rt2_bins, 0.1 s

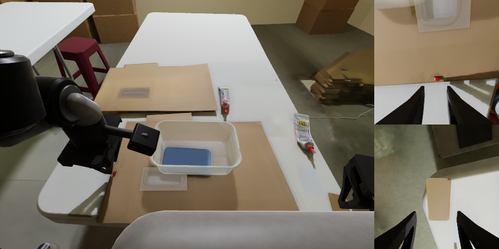R 179 -239 44, -1 -1 -100, 25 97 -1, 45. L 259 209 40, 1 -1 -100, -100 8 -1, 25. Base. Camera 63 56 365, 69 -1 -73, 0 -100 1

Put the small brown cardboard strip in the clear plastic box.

0 124 129 122 129 128 129 124 128 127 124 128 128 127 182 128 128 128
